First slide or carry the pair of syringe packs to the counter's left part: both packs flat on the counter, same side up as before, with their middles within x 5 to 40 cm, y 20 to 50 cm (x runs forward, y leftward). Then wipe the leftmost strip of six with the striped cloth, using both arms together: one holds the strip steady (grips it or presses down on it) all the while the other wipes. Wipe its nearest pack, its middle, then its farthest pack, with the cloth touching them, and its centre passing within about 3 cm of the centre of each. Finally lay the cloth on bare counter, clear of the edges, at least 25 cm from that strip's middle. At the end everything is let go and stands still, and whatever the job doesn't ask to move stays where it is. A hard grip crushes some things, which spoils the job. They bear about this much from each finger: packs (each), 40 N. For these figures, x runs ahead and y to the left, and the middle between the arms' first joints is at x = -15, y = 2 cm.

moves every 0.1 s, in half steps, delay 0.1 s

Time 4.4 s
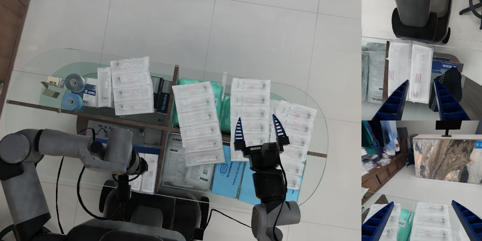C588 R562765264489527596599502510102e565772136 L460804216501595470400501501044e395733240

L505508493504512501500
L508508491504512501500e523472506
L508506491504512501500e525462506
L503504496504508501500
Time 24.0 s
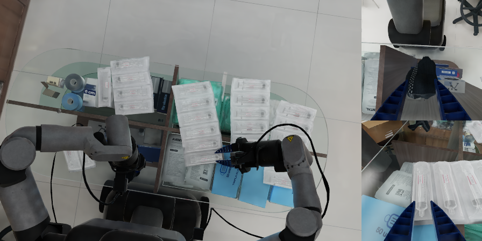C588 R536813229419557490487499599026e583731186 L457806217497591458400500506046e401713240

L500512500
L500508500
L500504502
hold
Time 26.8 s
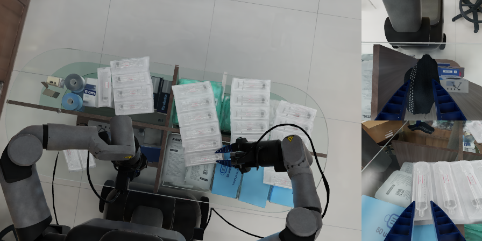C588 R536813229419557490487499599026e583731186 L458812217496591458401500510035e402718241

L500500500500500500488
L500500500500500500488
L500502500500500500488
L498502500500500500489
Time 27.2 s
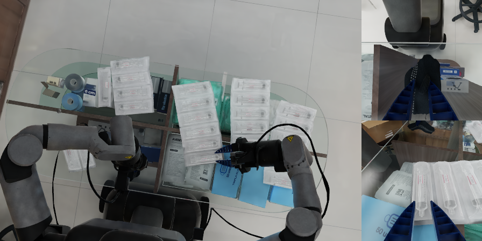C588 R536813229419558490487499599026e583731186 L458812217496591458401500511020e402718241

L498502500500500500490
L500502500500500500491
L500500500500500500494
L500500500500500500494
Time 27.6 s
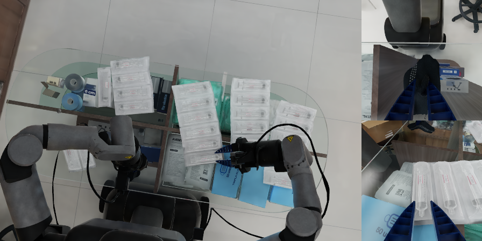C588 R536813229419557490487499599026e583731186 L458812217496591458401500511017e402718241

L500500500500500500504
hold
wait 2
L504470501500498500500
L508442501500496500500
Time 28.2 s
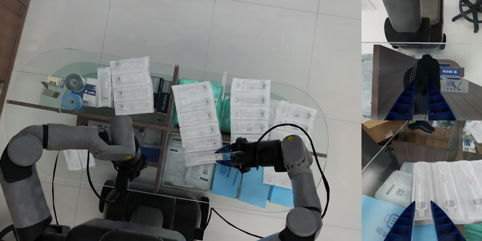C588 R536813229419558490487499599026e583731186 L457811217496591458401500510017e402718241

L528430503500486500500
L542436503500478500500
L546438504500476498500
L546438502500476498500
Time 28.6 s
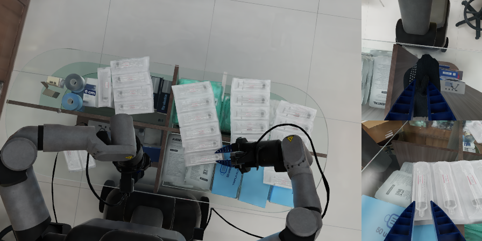C588 R536813229419558490487499599026e583731186 L463799217500590457400499498017e403712240

L530462503500486498500
L512484502
L502496500
L500496498
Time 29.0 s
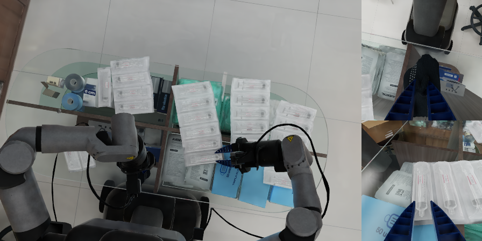C588 R536813229419557490487499599026e583731186 L468793218505591458401500490017e403709240

L500496498
L500496498
L500496498
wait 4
L514500500498484500500
L528502501494468499500
L534504502492462499500
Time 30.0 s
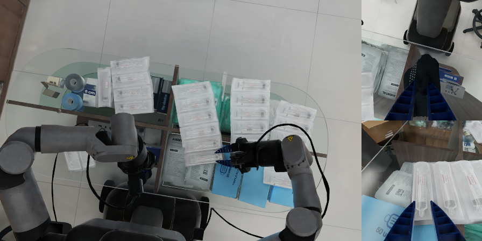C588 R536813229419557490487499599026e583731186 L470793217508590457402500482017e403709240

L532506503494462499500
L534506504494462499500
L532506501492462497500
L533506500492462497500e484514501
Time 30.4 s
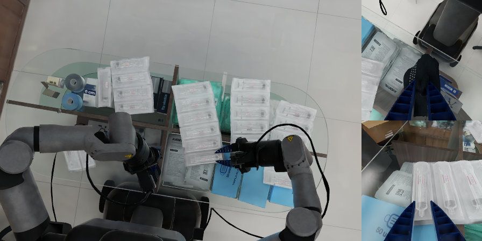C588 R536813229419557490487499599026e583731186 L478793218521588457410500455017e402709240

L531506499494462497500
L535504500495464495500
L532504501495464495500
L530506503497464495500
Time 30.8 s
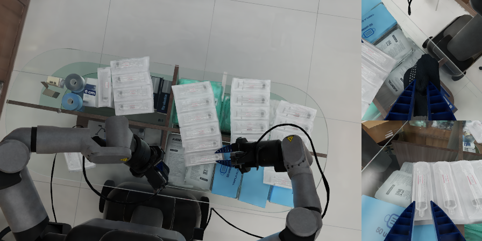C588 R536813229419557490487499599026e583731186 L485794218536585461427500432017e399710239

L530506503497464495500
L530506503497464495500
L530504503497464495500e502492498
L530504501499464496500e509488497
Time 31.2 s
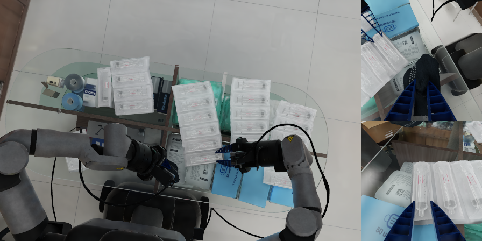C588 R536813229419557490487499599026e583731186 L492794219548582470448499414017e399707239

L533504500499464494500
L533506498499466494500
L531506499499466494500
L529506499501468494500e504540513
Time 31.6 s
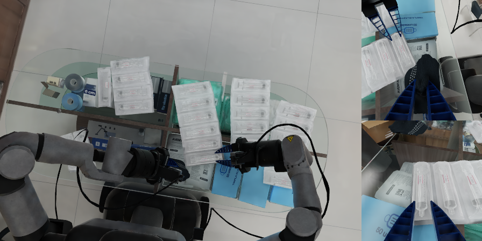C588 R536813229419557490487499599026e583731186 L499795220558580484475499403017e403704238

L535506496501462492500e488590524
L543500495498458487500e494608525
L547498496498458487500e509608520
L542500493500462490500
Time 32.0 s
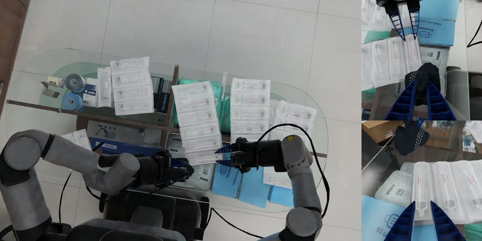C588 R536813229419557490487499599026e583731186 L505796221564577501502501400017e405715241

L538502492499466492500
L543508497499468492500e543618495
L550512505502466490500e546658478
L558522508498466487500
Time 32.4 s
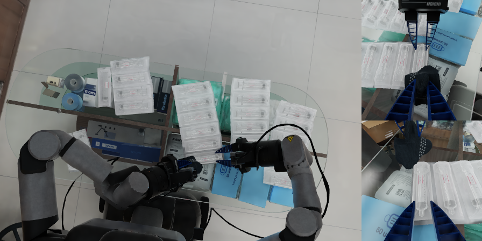C588 R536813229419557490487499599026e583731186 L513797223565573520528502404017e413735241

L563528513500468488500
L546524514501478494500e542588458
L531518518498484498500
L526512535498482498500
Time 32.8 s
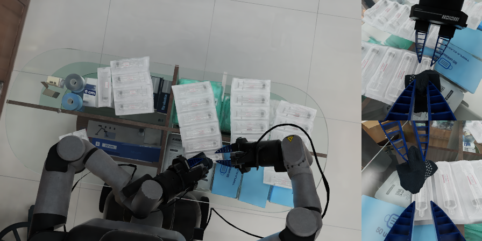C588 R536813229419557490487499599026e583731186 L523801226564569534546501411017e422757234

L513506543500488498500e500542476
L501502543e477544478
L493504554498498498500
L493502564
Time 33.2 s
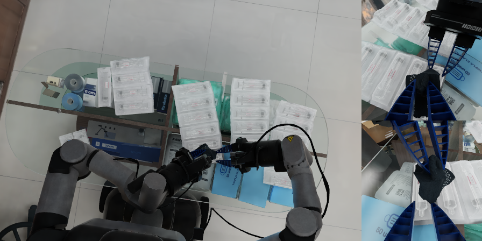C588 R536813229419557490487499599026e583731186 L525802234563568537551500414017e421763230

L493502574500500500500e469506501
L495500576500502500500e474506498
L495504552
L495502552
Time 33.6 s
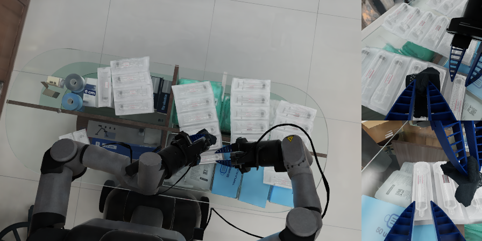C588 R536813229419557490487499599026e583731186 L524802248564568537550500413017e416763231

L498502560500502498500
L495500554
L491500553
L492500559500504498500
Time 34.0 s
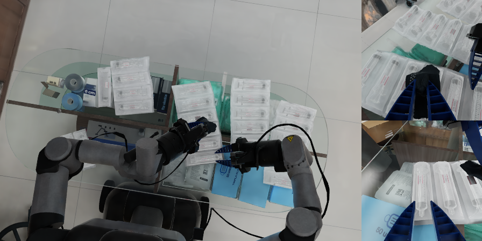C588 R536813229419557490487499599026e583731186 L523802258565567536549500413017e413761233

L489500553
L489502553
L491500561e497494504
L489498553e498498502
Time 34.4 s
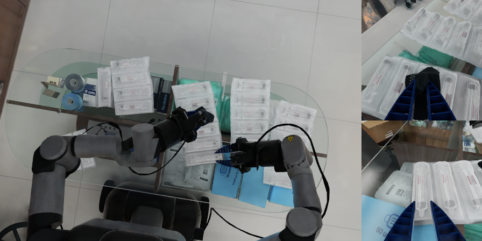C588 R536813229419557490487499599026e583731186 L522802268566567535547500412017e411758234

L491500551500500498500
L490502561
L487500555
L490500547500500500500
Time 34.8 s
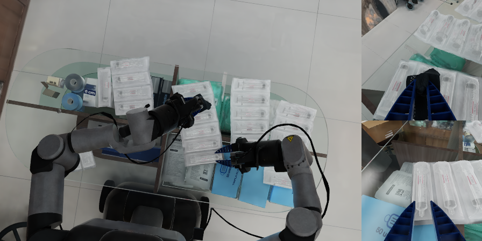C588 R536813229419557490487499599026e583731186 L520802279566566535547500412017e411756235

L493500554
L489498565500500498500
L490498557
L492502545500500500500
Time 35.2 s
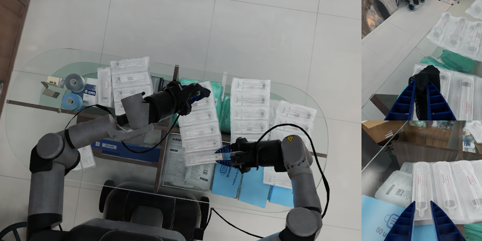C588 R536813229419557490487499599026e583731186 L518802290567566534546500411017e412753237

L496502536
L497472518e504494503
L497442504e493486505
L485420481
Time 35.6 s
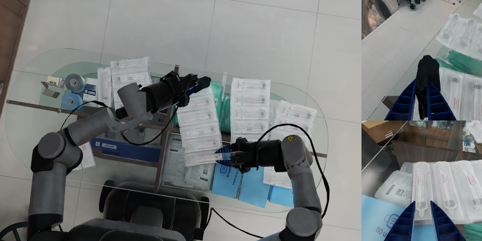C588 R536813229419557490487499599026e583731186 L516799296567566534546499411017e413751237

L469418466
L477452478
L493484495
hold
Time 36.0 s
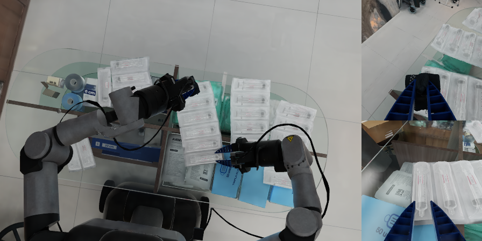C588 R536813229419557490487499599026e583731186 L512787291567566534545499411017e407747239

hold
hold
hold
hold
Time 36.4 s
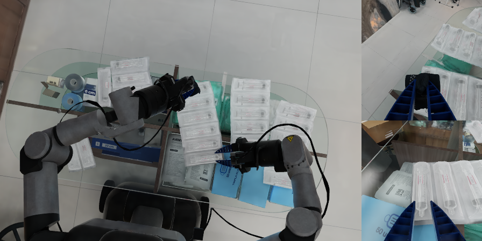C588 R536813229419557490487499599026e583731186 L512787291567566534546499411017e407747239

hold
R500500500500500500519 L474504483499502504500
R500500500500500500519 L449508467496504510500
R500500500500500500515 L439512465494504511500
L441510464494504509500
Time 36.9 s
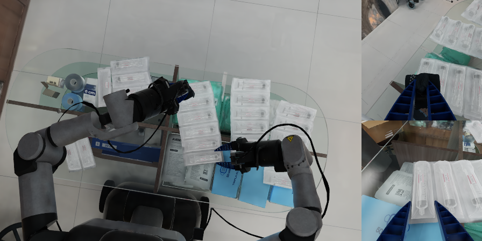C588 R536813229419557490487499599042e583731186 L506788287565569532544500410017e401746238

L439508463494502509500
L439508463494502509500
R508484501 L439508463494504509500
R516468503 L438508461494504511500
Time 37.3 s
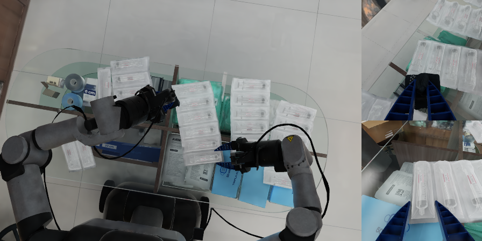C588 R536813229419557490487500599042e583730185 L493790280560575528542500409017e391745236

R519460505 L439508463496502511500e460500483
R525456506 L441508464496502510500e461502481
R532454505 L441508464494504509500
R535454506 L439508463494504511500
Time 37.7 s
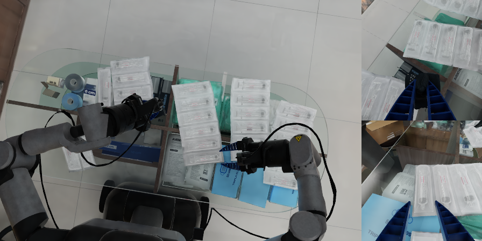C588 R541805229419557489487500599042e584727185 L481792272555580524540500408017e382744233

R542452505 L439508463496502511500
R550450505 L440508461496502511500
R546454504502502498500 L441508464494504509500
R535474500498500498500 L465504480497502506500
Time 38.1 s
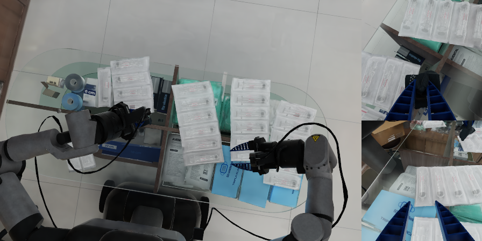C588 R549796230418557491488499599042e584722185 L468794264548585520538500407017e374741229

R516490499e485466526 L463510479497500506500
R508500499e489484518 L452518471497502506500
Re494492511 L452518473497502506500
L455528476
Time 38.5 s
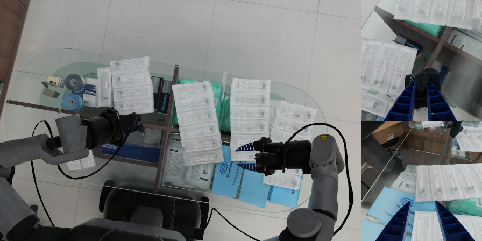C588 R552793230419558491488499599042e582716188 L459796259544588517536500407017e367738224

L457538476
L467534482
L472528485498500502500
L472524487497500504500
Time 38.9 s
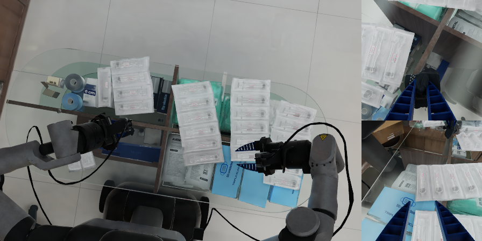C588 R552793230419559491488499599042e582715189 L452802256544588517536500407017e361738218

R498498502500500500500 L471524489
R502500500497498504500 L487512494
R498500500500500500500 L493508495
R502502498498498502500 L496504497
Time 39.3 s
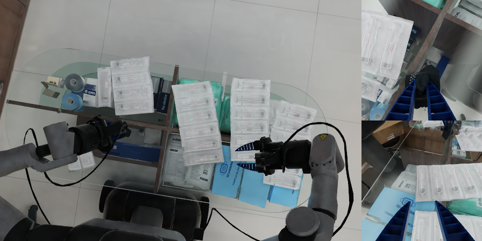C588 R552793230419558491488499599042e582715189 L447806254542589516536499407017e359737216

R500500500500500500500 L490508496500500502500
R502500498498498502500 L494506497
R500500500500500500500 L493508495
R502500500499498504500 L494504497
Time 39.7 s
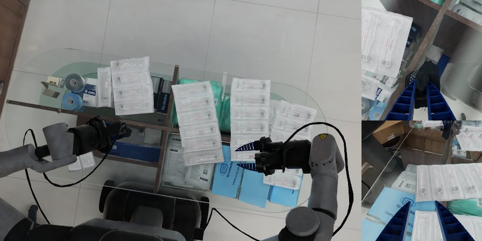C588 R552793230419559491488499599042e582715189 L446807253542589516536500407017e358737215

R500500500502500500500 L492506497500500502500
R502500498499498504500 L496504497
R500500500500500500500 L494506497
R502500500498498502500 L494504497
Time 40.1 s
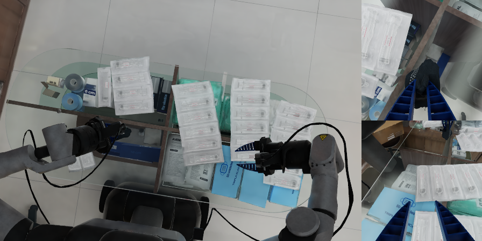C588 R552793230419558491488499599042e582715189 L445808253541590516536500407017e358737214

R500500502500500500500 L494504497498500502500
R502500500498498502500 L496502497
R500500500500500500500 L496504499
R502500500498498502500 L498504500
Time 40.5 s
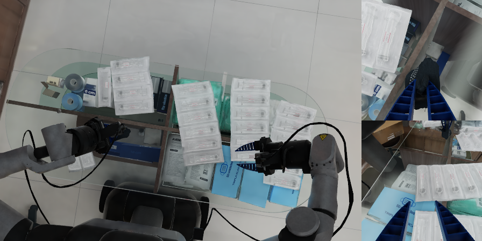C588 R552793230419558491488499599042e582715189 L444809252540590515536500407017e357736214

R500500502500500500500 L494506497
R502500500497498504500 L496504499
R500498500502500500500 L494504497500500502500
R502500498497498504500
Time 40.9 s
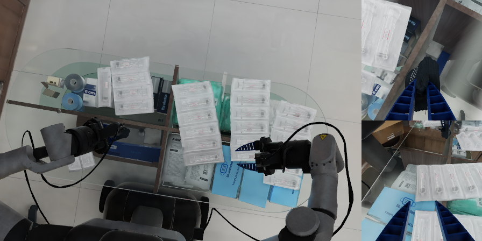C588 R552793230419559491488499599042e582715189 L443809252540590515537499407017e357736213

hold
hold
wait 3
R500500500500500500500 L500500500500500500532
L500500500500500500532
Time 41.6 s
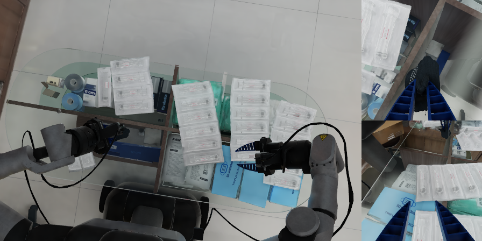C588 R552793230419558491488499599042e582715189 L442810252539591515536500407022e357736213

L500500500500500500521
hold
hold
hold
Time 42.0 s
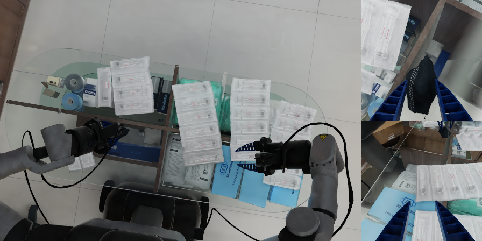C588 R552793230419558491488499599042e582715189 L442810252539591515536500407047e357736213

hold
L489474496
L477448492
L473432493
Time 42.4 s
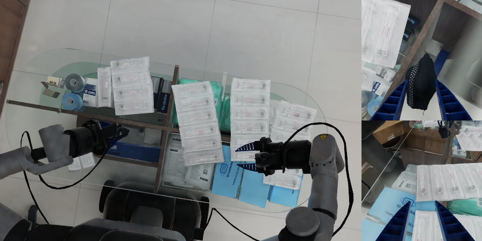C588 R552793230419558491488499599042e582715189 L441807251539591514537499407047e356733212

L473432493
L486458498
L498486502
L504498499
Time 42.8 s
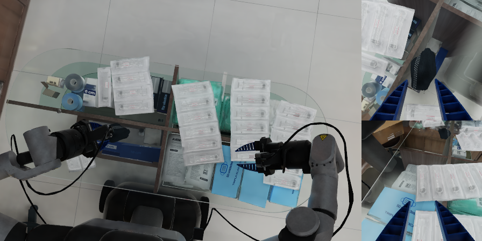C588 R552793230419558491488499599042e582715189 L436797250539591515537500407047e353724208

hold
hold
hold
hold
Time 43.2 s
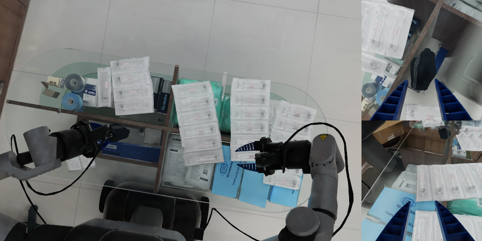C588 R552793230419558491488499599042e582715189 L436797250539591515537500407047e353724208

hold
hold
hold
hold
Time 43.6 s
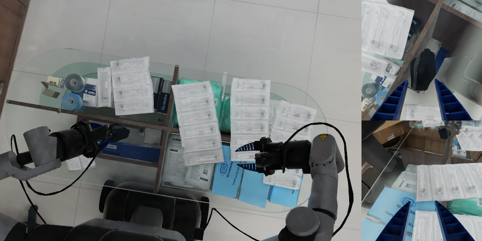C588 R552793230419558491488499599042e582715189 L437797250539591515537500407047e353724208

hold
hold
hold
hold
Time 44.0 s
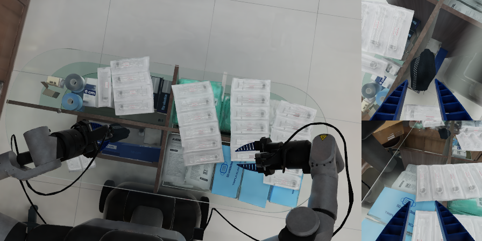C588 R552793230419558491488499599042e582715189 L437797250539591515537500407047e353724208

done
